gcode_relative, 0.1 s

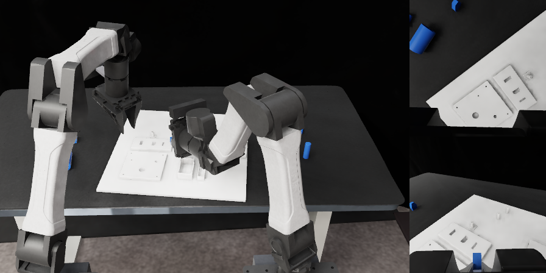R 407 -8 58, 86 45 -25, 46 -89 -3, 10. L 390 112 131, 13 12 -98, 68 -74 0, 32. Camera -542 -43 776, 81 -4 -59, -5 -100 0

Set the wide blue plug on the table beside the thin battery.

T1 G91 G1 X-11.3 Y18.3 Z0.5 A0.0 B-0.3 C2.9 S0.0
T2 G91 G1 X0.0 Y0.0 Z0.0 A0.0 B0.0 C0.0 S31.5
